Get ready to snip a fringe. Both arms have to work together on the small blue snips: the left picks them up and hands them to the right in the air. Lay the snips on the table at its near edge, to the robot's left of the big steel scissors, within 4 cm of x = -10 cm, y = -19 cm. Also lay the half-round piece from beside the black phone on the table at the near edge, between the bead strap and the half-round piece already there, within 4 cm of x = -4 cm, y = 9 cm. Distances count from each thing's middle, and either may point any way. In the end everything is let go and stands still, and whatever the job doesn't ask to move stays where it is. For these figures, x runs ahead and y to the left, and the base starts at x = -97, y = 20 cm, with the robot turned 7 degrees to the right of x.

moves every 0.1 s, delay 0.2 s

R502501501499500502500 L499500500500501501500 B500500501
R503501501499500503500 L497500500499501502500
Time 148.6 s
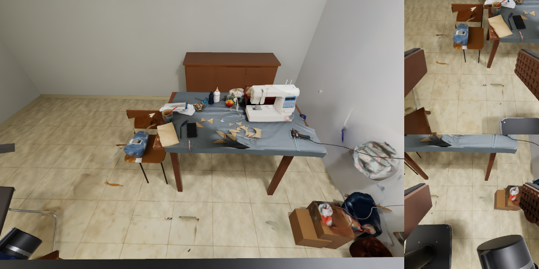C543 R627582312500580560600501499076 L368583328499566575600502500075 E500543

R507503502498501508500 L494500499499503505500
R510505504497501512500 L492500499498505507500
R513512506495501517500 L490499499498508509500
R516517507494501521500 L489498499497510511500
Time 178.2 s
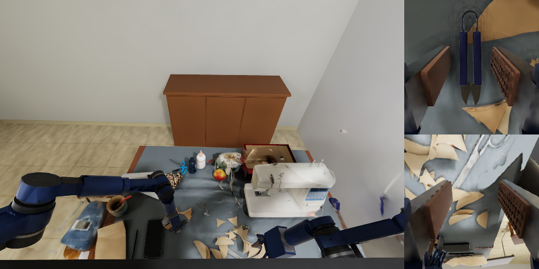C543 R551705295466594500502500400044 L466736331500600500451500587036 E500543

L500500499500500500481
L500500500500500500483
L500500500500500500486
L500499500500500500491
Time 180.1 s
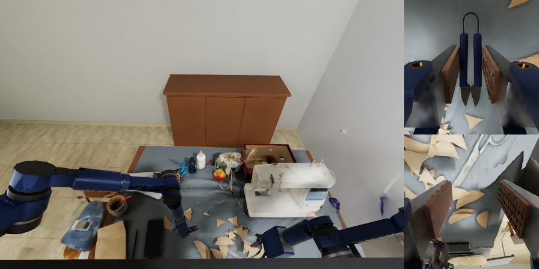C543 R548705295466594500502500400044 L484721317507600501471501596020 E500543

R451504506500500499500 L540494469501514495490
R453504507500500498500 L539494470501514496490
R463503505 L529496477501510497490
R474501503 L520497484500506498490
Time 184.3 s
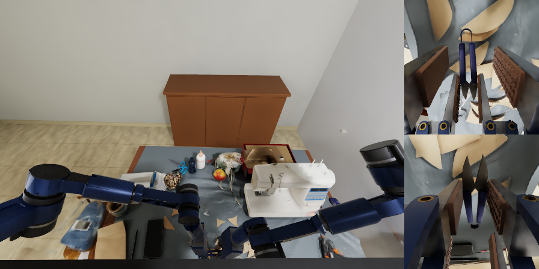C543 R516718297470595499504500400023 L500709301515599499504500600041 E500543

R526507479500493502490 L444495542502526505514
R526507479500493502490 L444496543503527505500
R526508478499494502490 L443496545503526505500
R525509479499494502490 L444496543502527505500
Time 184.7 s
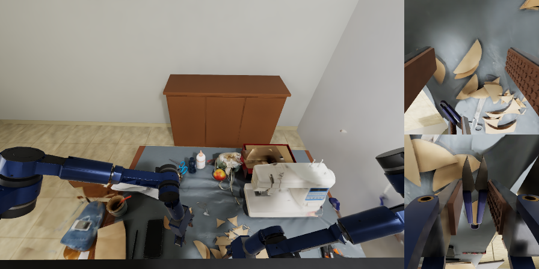C543 R526720288467594495515500401023 L477706317508600498546498589062 E500543

R522514481499494502490 L452503537502523505500
R520520483500495501490 L459510532502519504500
R511520490 L478515517501510502500
R505520496 L493518505
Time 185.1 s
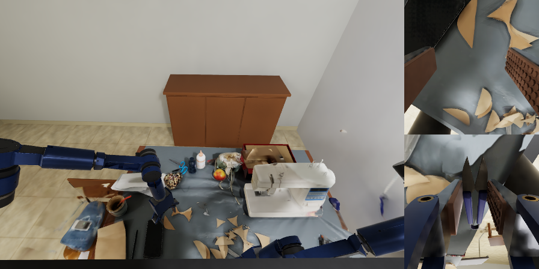C543 R535726280464593491524500403023 L456707333501600499576500565062 E500543

R501514498 L499511500
R499508498 L500503499
R500504500
hold
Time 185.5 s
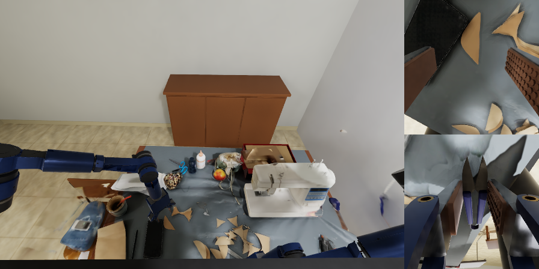C543 R536733279464593491524500403023 L454712334500600499576500565062 E500543

hold
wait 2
R500501500
R500502500
hold
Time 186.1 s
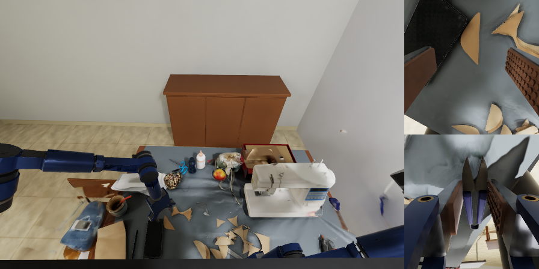C543 R536733280464593492525501403023 L454712334500600499576500565062 E500543

R500501500
R500502499
hold
R500502500
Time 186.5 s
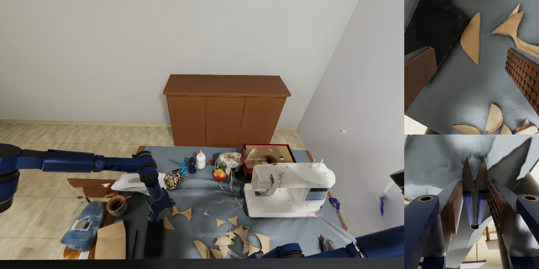C543 R536734279464593491524500403023 L454712334500600499576500565062 E500543

R500502500
R500501500
R500502500
R500502500
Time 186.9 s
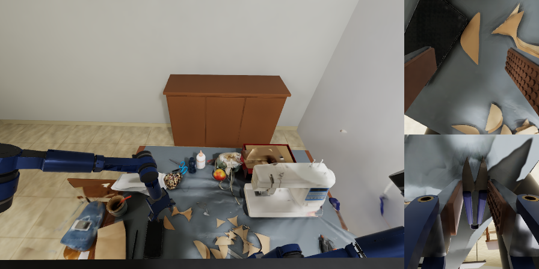C543 R536735279464593492525501403023 L454712334500600499576500565062 E500543

hold
R500501500
R500502500
hold
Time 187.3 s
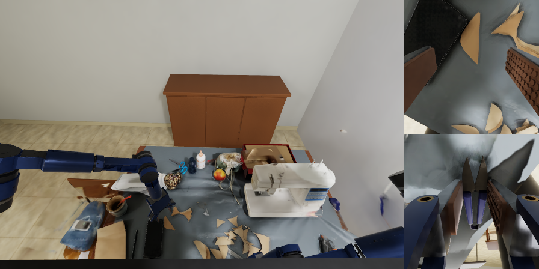C543 R536735280464593492525501403023 L454712334500600499576500565062 E500543

R500502500
R500502500
hold
hold
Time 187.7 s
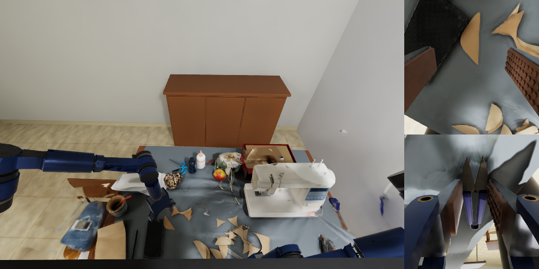C543 R536736280464593492525501403023 L454712334500600499576500565062 E500543

hold
R500499500
R501498500
hold
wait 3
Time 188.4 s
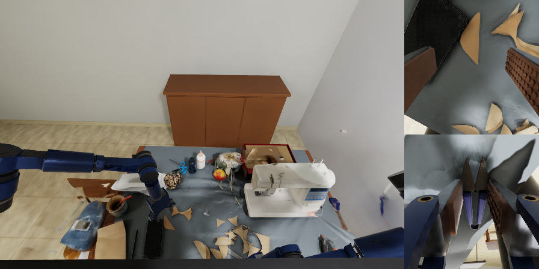C543 R536736279464593491525501403023 L454712334500600499576500565062 E500543

R500500500500500500516 L503505496500501500491
R500500500500500500516 L506510492500501500491
R500500500500500500512 L509520488500500500481
L511527486500500500484
R502495501 L508531489500501499490
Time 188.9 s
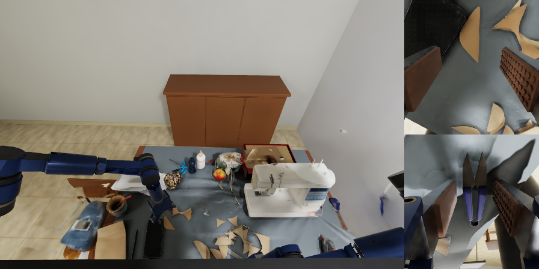C543 R536736279464593491525501403037 L456717332500600500576500565048 E500543

R503491501 L504534494
R506485501 L502527495
R509480502 L499519498
R516471501 L500509499
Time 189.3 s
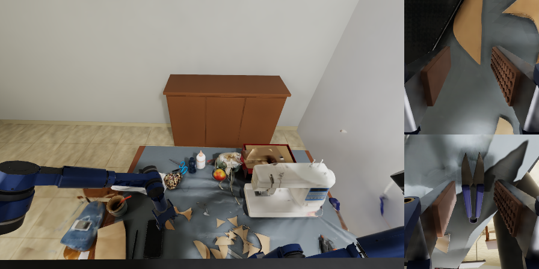C543 R537732279464593491524500403037 L458730329501600500577499564038 E500543

R522464500 L501502499
R525468500
R523471497
R519479498
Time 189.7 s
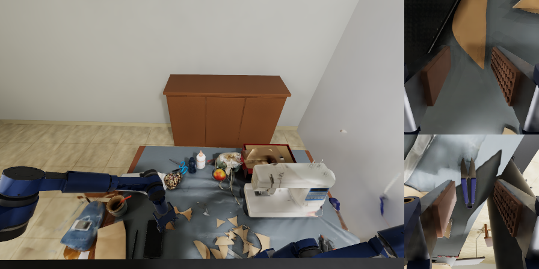C543 R545719279464593491525500403037 L458732329501600500577499564038 E500543

R513487500
R507494500
R503499500
hold
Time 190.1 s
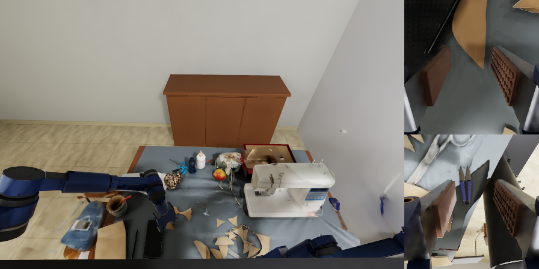C543 R551712279464593491525500403037 L458732329501600500577499564038 E500543

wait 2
L500500500
L500501500
L500502500499500501500
L500502500
L501502500
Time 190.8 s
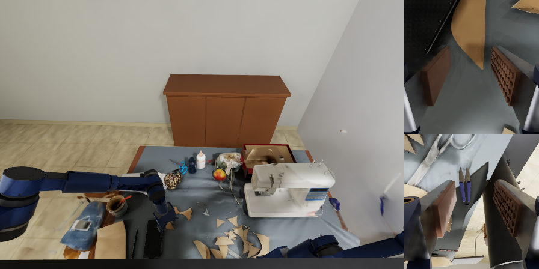C543 R551712279464593491524500403037 L458733329500600500577500564038 E500543

L500503500
L500502500
L500502500
L500503500
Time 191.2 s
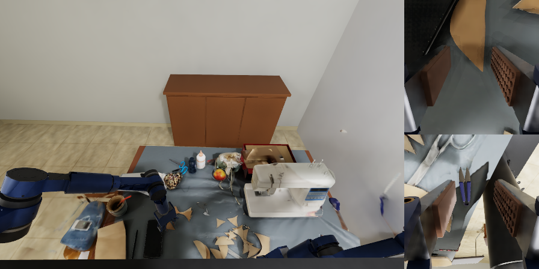C543 R551712279464593491524500403037 L458734329500600500577500564038 E500543

L500502500
L500502500
L500503500
L500502499
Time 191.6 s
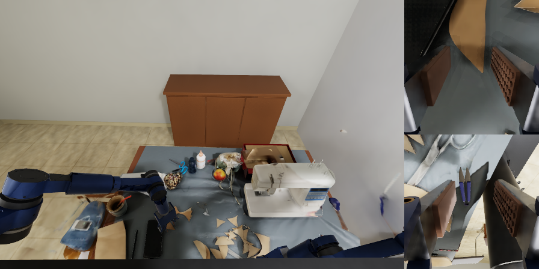C543 R551712279464593491524500403037 L458735330500600500577500564038 E500543

L500502499
L500502500
L500502500
L500502500
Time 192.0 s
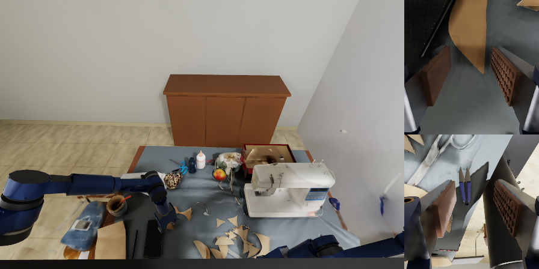C543 R551712279464593491524500403037 L459736329500600500577500564038 E500543

hold
L500501500
L500502500
hold
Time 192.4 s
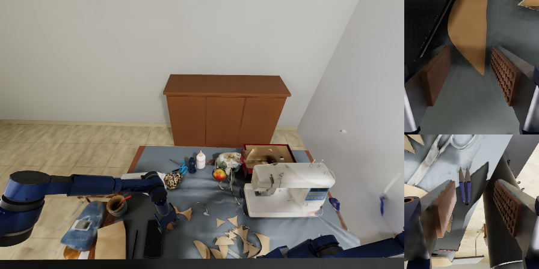C543 R551712279464593491524500403037 L459736329500600500577500564038 E500543

L500501500
L500502500
hold
L500501500
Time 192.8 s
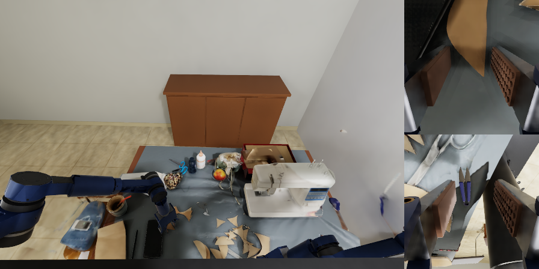C543 R551712279464593491524500403037 L459737329500600500577500564038 E500543

L500501500
L500502500
L500500500
L500500500
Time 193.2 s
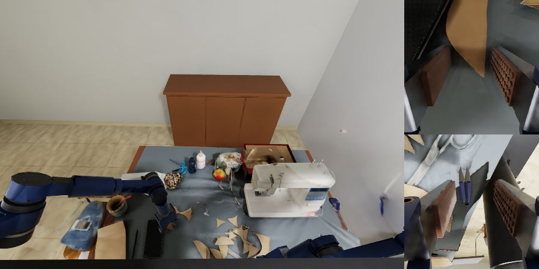C543 R551712279464593491524500403037 L459737329500600499577501564038 E500543

hold
L500499500
L499498500
hold
hold
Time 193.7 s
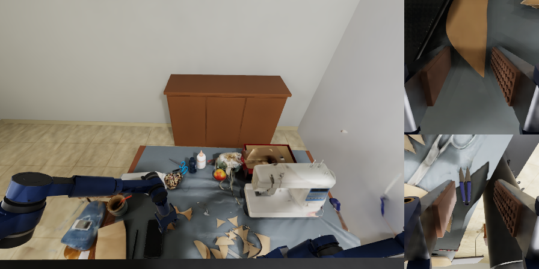C543 R551712279464593491524500403037 L459737329500600499577500564038 E500543

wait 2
L500500500500500500495
L500500500500500500495
L501500500500500500493
L500500500500500500493
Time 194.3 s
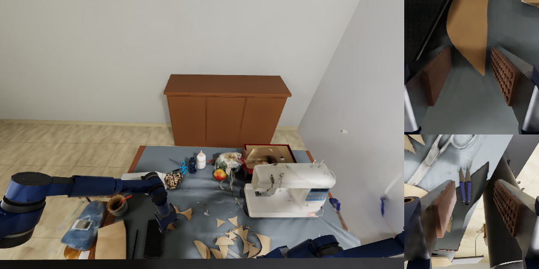C543 R551712279464593491524500403037 L459737329500600499577500564034 E500543

L500500500500500500493
L500500500500500500493
L500500500500500500493
L499500500500500500493
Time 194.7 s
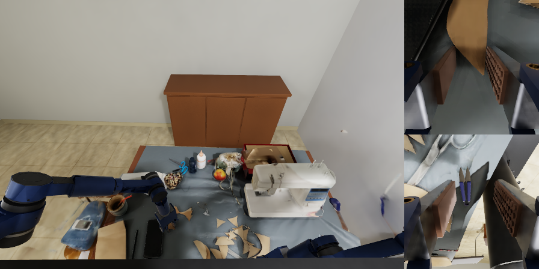C543 R551712279464593491524500403037 L459737330501600500577500564027 E500543

L499500499500500500495
L500500499500500500506
hold
hold
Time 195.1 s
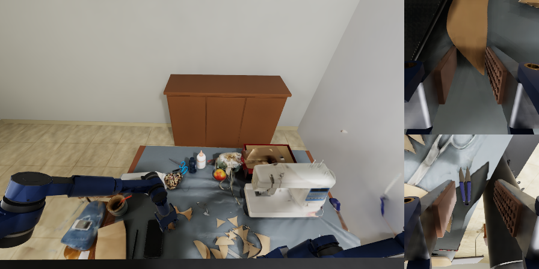C543 R551712279464593491524500403037 L459737329501600500577500564027 E500543

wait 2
L500494500
L500489500
L500477500
L500466499500499500500
L503471484500490500500
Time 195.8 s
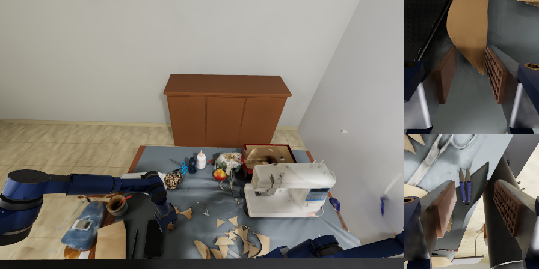C543 R551712279464593491524500403037 L459732328500600499577500564027 E500543

L507480467500481500500
L508491457500478500500
L511500451500477500500
L511503450500476500500
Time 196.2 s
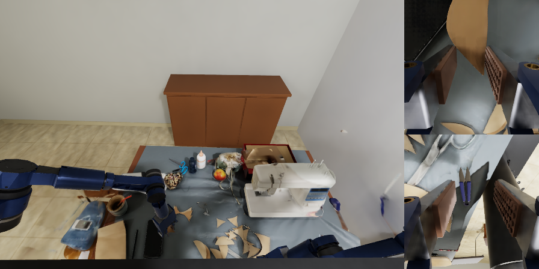C543 R551712279464593491525500403037 L462722316500600499558500581026 E500543

L512503449500476500500
L511504449499476500500
L512504449499476499500
L508516463500483500500
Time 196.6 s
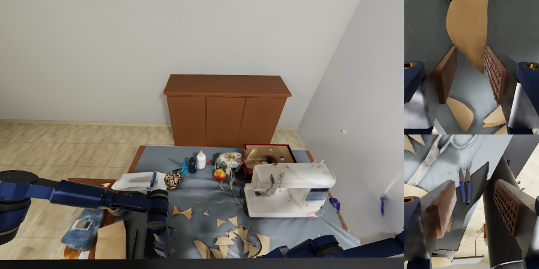C543 R551712279464593491525500403037 L466724295500600499522501598026 E500543

L505529477500491500500
L503523488499496500500
L500515495
L500511499
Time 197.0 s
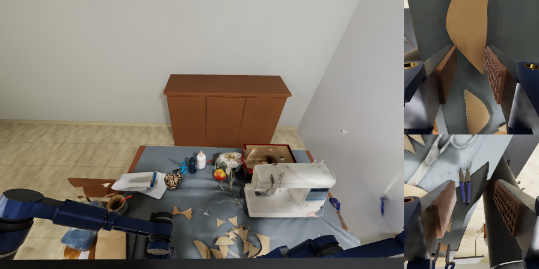C543 R551712279464593491525500403037 L468732284500600499505501600026 E500543

L500509499
L500505500
hold
hold
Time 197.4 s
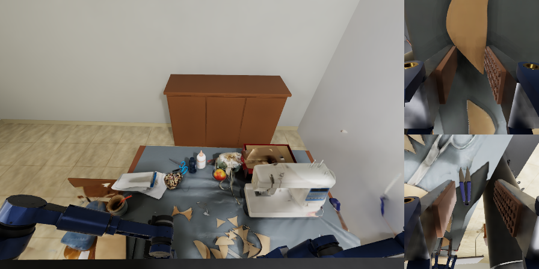C543 R551712279464593491525500403037 L468736284500600499505501600026 E500543

hold
L501500500500500500517
L500500500500500500517
L500500500500500500512
